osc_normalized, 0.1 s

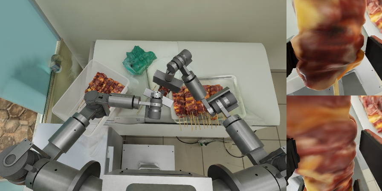R 483 -83 236, 0 0 -100, -44 -90 0, 50. L 420 -49 224, 24 -12 -96, -44 -90 1, 62. Camera 72 42 1310, 32 1 -95, 2 -100 0

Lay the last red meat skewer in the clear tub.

[0.000, 0.000, 0.000, 0.000, 0.000, 0.000, 0.09, -0.003, -0.001, 0.004, -0.006, -0.004, -0.004, -0.05]
